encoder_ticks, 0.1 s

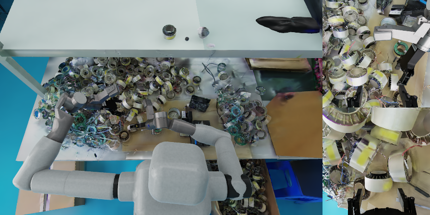R joints 50 11 -74 -94 128 23 -60, 343 181 72, 13 58 -80, 20 -81 -55, 70. L joints -72 85 66 -109 -46 35 -63, 397 252 243, 23 -61 -76, -94 -35 -1, 70. Camera -26 52 1165, 42 -2 -91, 0 -100 2
2613,2168,1211,982,3502,2313,1363,70,1231,3019,2801,806,1520,2446,1331,70

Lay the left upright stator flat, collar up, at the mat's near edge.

2617,2159,1209,997,3508,2320,1365,70,1231,3019,2801,806,1520,2446,1331,70
